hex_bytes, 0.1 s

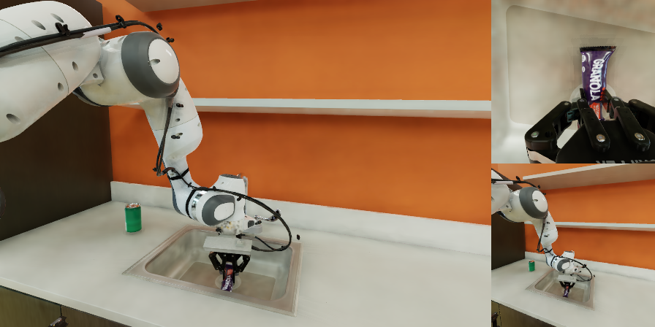R -38 502 716, 0 100 1, -100 0 9, 29. Camera 538, 1 16 99, 100 -3 0

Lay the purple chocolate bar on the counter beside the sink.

8267A46C97FF801809FF3
